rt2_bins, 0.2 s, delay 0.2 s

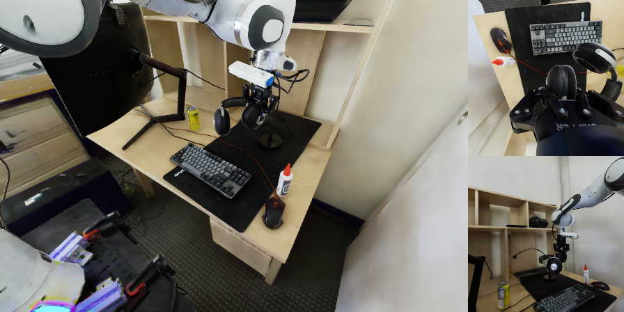R 698 -125 234, -5 11 -99, 17 98 10, 55. Camera 161 -418 555, 62 45 -65, 58 -81 -1

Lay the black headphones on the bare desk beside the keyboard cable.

0 128 128 128 128 128 128 211
